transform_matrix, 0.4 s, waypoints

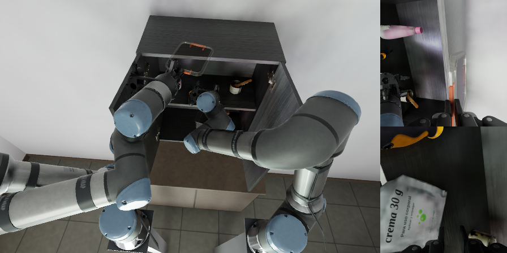R 647 -50 390, 73 -20 -65, 62 -19 76, 22. L 426 107 729, 92 -26 -31, 30 -8 95, 8. Camera -104 45 1180, 57 2 -82, 7 -100 2
right matrix: 0.274 0.624 0.732 0.647 0.961 -0.192 -0.197 -0.050 0.018 0.757 -0.653 0.390; gripper: 0.022
left matrix: 0.270 0.299 0.915 0.426 0.963 -0.084 -0.256 0.107 0.000 0.951 -0.310 0.729; gripper: 0.008

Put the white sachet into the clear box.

right matrix: -0.164 0.464 0.871 0.538 0.986 0.077 0.145 -0.038 0.000 0.883 -0.470 0.370; gripper: 0.027
left matrix: 0.270 0.298 0.916 0.426 0.963 -0.083 -0.257 0.107 -0.001 0.951 -0.309 0.729; gripper: 0.000
